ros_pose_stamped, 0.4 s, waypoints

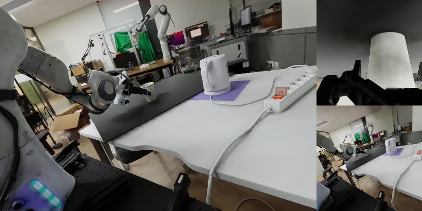R 654 242 66, 78 -18 -60, 23 97 0, 88. Camera 1 -415 307, 70 63 -34, 56 -78 -29
pose: {position: {x: 0.6539, y: 0.2424, z: 0.0661}, orientation: {x: 0.105, y: 0.888, z: -0.051, w: 0.445}}
gripper: {position: 0.0885}

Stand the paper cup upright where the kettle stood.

pose: {position: {x: 0.6820, y: 0.2412, z: 0.0599}, orientation: {x: 0.094, y: 0.887, z: -0.047, w: 0.451}}
gripper: {position: 0.0886}
